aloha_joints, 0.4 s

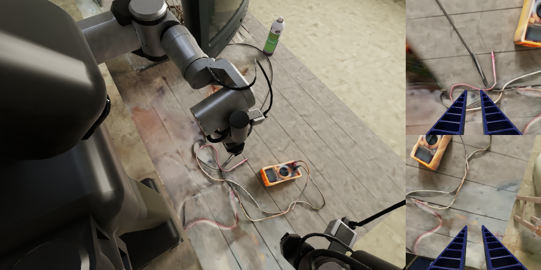R joints 88 -109 -91 -116 -103 63 -80, 331 -394 168, 25 7 -97, 26 -97 0, 25. L joints -98 25 -73 -90 77 86 5, 366 -63 117, 24 -2 -97, -8 -100 0, 24. Camera 171 -216 712, 21 35 -91, 86 -51 0
[-1.710, 0.435, -1.277, -1.577, 1.351, 1.508, 0.088, 0.23, 1.540, -1.899, -1.593, -2.021, -1.802, 1.099, -1.391, 0.25]

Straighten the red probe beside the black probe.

done
